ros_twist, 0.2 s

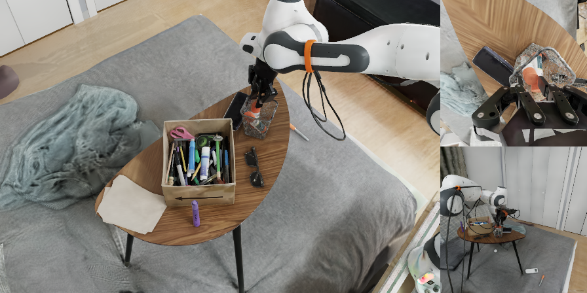R 678 19 118, 8 16 -98, -90 43 0, 35. Camera 176 764 1054, 40 -46 -79, -75 -66 0

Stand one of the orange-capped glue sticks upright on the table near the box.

twist: {linear: {x: 0.001, y: -0.001, z: 0.001}, angular: {x: 0.00, y: 0.00, z: 0.00}}
gripper: {position: 0.035}
